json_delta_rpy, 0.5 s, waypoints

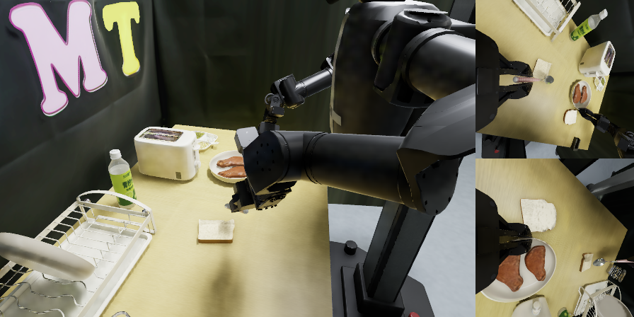R 306 -168 40, 6 60 -80, 95 22 23, 3. L 295 248 162, 32 -51 -80, -85 -52 -1, 13. Camera 171 805 662, 20 -83 -52, -97 -23 0

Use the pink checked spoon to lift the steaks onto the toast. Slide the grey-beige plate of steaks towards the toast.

{"right": {"position": {"x": -12.3, "y": 99.8, "z": 1.0}, "rotation": {"roll": 0.3, "pitch": -0.2, "yaw": -8.2}, "grip": 0.00}, "left": {"position": {"x": 44.5, "y": -102.6, "z": 29.1}, "rotation": {"roll": 16.2, "pitch": 8.4, "yaw": -8.6}, "grip": 0.00}}
